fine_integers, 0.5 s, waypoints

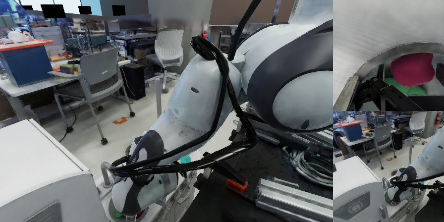R 571 219 -26, 10 15 -98, -54 84 7, 76. Camera 239 421 642, 56 -65 -52, -76 -65 0
57052,21926,-2627,-8354,28756,1789,7615

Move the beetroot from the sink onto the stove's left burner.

56973,22240,-2537,-8342,28733,1850,7152
